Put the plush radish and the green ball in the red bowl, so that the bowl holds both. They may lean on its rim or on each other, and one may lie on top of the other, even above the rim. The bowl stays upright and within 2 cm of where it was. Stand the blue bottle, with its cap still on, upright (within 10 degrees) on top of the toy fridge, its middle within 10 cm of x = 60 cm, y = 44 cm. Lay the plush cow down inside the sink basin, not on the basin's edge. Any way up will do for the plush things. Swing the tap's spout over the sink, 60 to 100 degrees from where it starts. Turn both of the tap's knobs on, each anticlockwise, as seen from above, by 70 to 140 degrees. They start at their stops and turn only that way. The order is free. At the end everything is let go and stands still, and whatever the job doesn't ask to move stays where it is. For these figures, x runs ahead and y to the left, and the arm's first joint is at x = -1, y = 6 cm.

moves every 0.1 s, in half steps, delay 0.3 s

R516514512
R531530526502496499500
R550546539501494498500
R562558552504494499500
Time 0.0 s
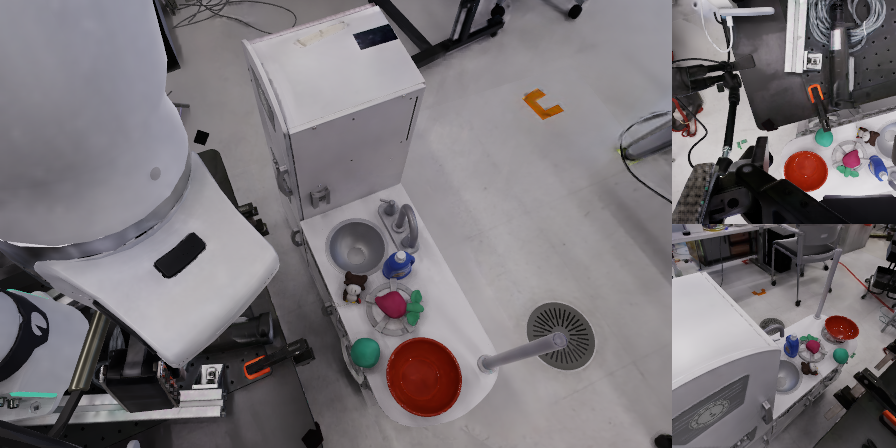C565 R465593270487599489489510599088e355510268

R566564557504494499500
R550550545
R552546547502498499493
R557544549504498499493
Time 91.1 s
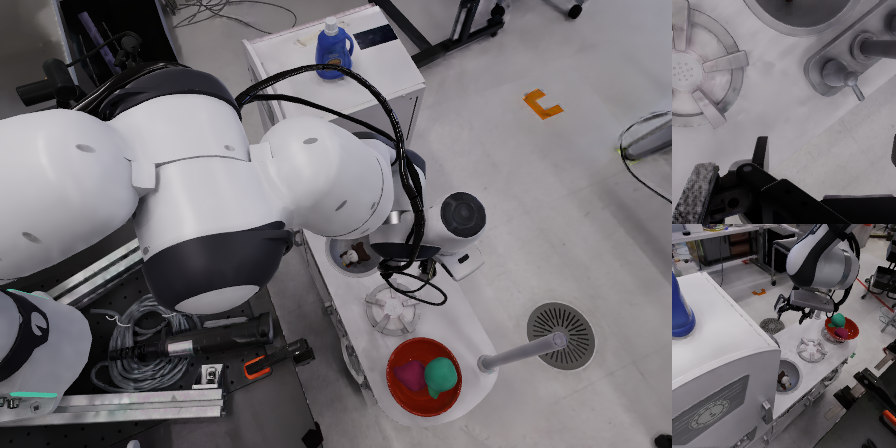C565 R549727340504597523520477595087e468584298

R481480506504492499500
R485480505504492499500
R488482502
R492488500
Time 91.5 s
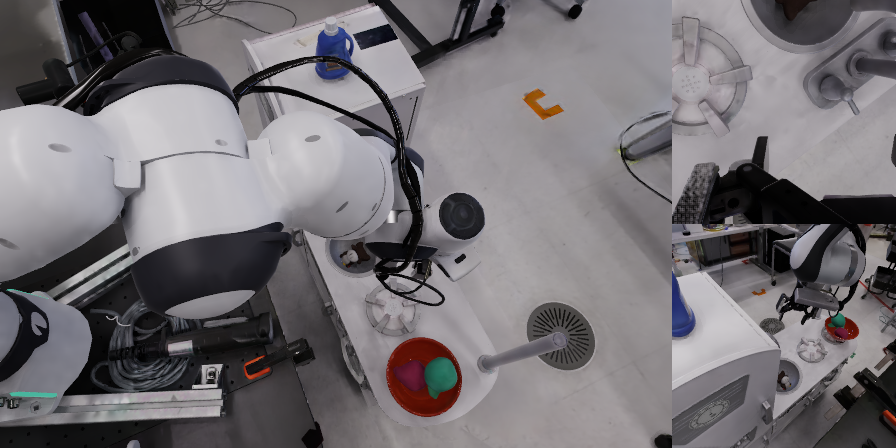C565 R544724340500597524517476596087e468578296

R496494499
hold
R500504500
R502506501
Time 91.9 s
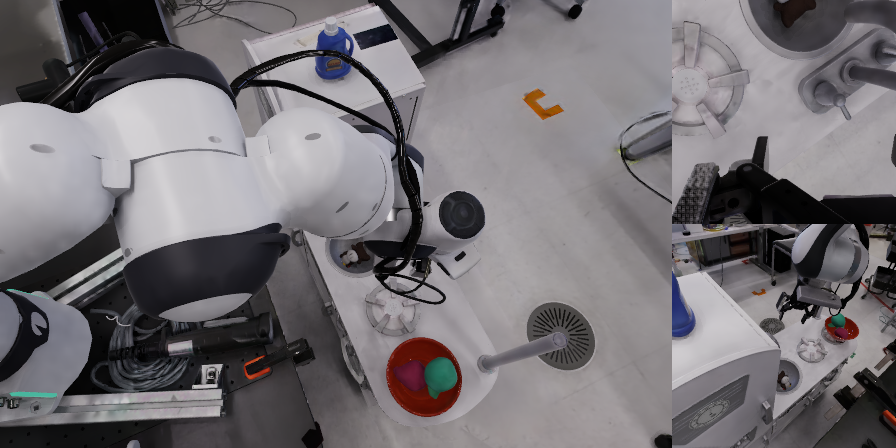C565 R543722341499597526514474596087e468576295

R502504501
R505504503
R505504503
R505504503
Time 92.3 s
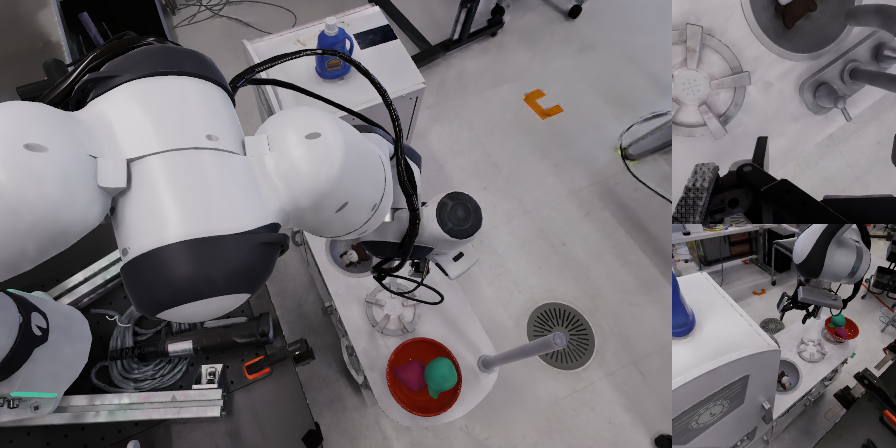C565 R542722340500597526514474596087e468575295

R505504503
R505504503
R505504503
R505504503
R505504503
R502504501
R502504501
R502506501
R501504502
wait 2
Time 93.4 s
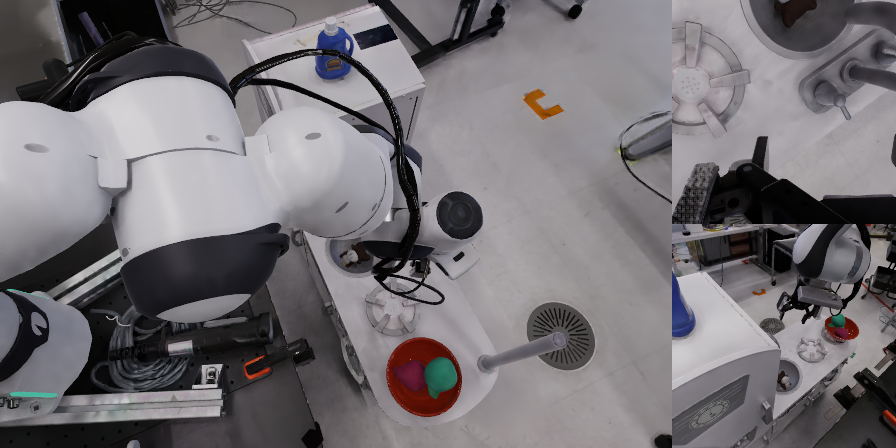C565 R542721340500597526514474596087e468575295

hold
hold
hold
hold
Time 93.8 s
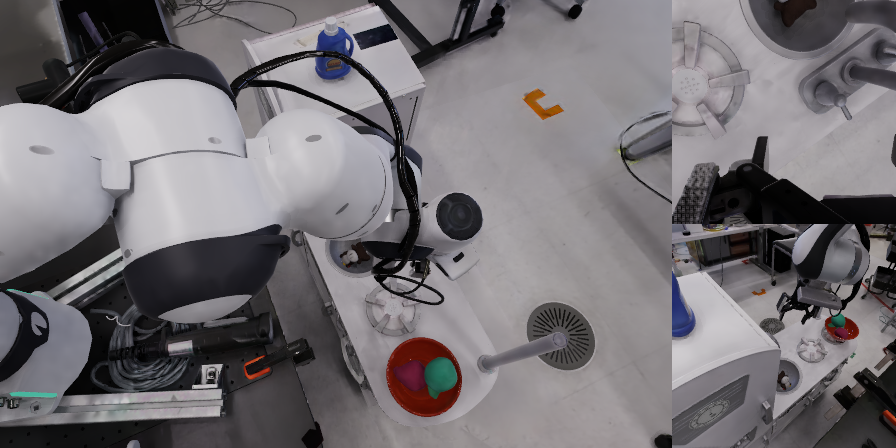C565 R543722341500597526514474596087e468576295

hold
hold
hold
hold
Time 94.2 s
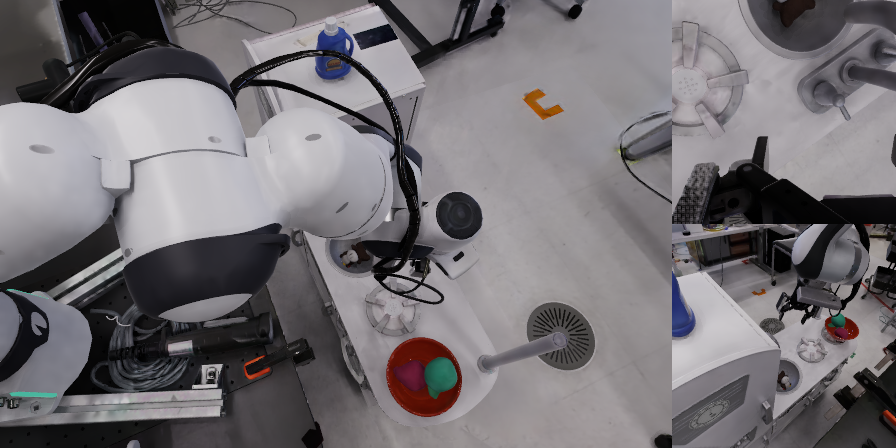C565 R543722341500597526514474596087e468576295

hold
hold
hold
hold
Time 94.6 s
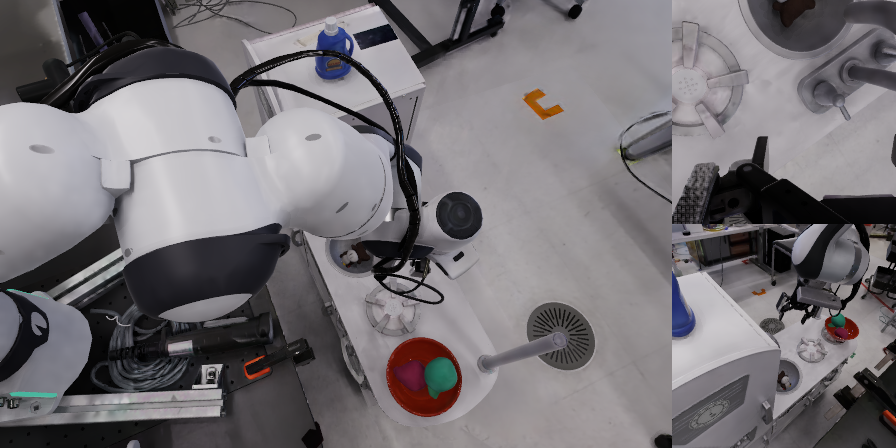C565 R543722341500597526514474596087e468576295

hold
hold
hold
hold
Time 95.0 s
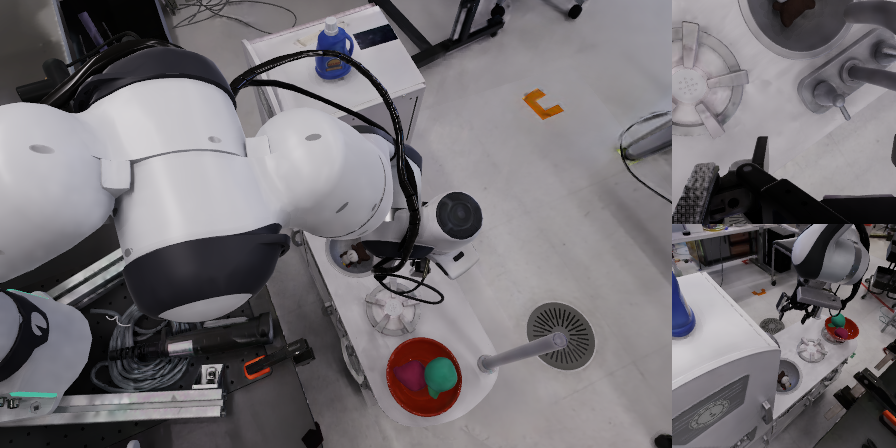C565 R543722341500597526514474596087e468576295

done
